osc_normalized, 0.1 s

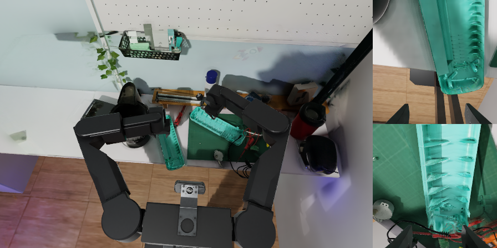R 549 -112 170, -3 -14 -99, 85 -52 5, 44. L 410 153 167, -12 -2 -99, 14 -99 1, 49. Camera -86 2 1149, 50 3 -86, 6 -100 0

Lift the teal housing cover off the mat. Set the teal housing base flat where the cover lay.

[0.007, -0.009, -0.037, -0.042, 0.022, 0.022, 0.11, 0.002, -0.010, -0.013, -0.011, 0.027, 0.011, -0.01]
